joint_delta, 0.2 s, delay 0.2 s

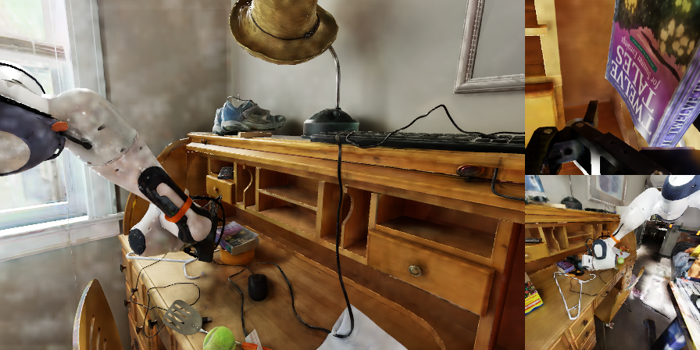R joints -33 62 35 -89 156 148 74, 821 -3 78, 95 17 -26, -26 -5 -96, 81. Camera 222 -675 459, 77 61 -19, 62 -78 2

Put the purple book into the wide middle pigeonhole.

R511509497520510515495499
